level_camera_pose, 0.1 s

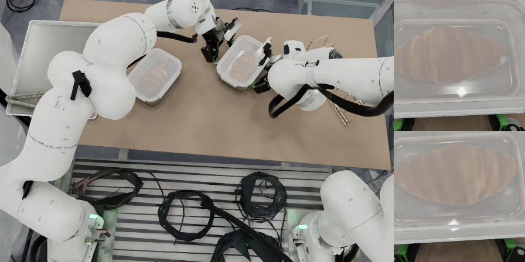R 229 1101 650, -47 82 33, 57 0 82, 81. L 124 1102 727, 50 80 -34, -57 1 -82, 80. Camera 1114, 1 93 37, 100 -1 0
R557775413453582533557500582081 L531775432550580466443501418080

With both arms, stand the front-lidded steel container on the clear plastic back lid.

R556775414453582533557500582081 L533775430550580466443500418081
